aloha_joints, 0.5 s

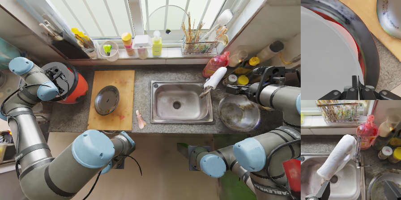R joints -73 -55 -110 -77 83 15, 382 -365 431, 50 1 -87, 1 -100 -1, 87. L joints -44 -90 -104 -69 98 92, 428 604 244, -1 15 -99, -72 -69 -10, 5. Camera 177 4 998, 24 4 -97, 1 -100 -4
[-0.773, -1.577, -1.817, -1.204, 1.703, 1.607, 0.06, -1.274, -0.959, -1.923, -1.344, 1.457, 0.257, 1.00]

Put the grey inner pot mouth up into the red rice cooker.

[-0.773, -1.581, -1.829, -1.190, 1.703, 1.607, 0.00, -1.274, -0.959, -1.923, -1.344, 1.457, 0.257, 1.00]
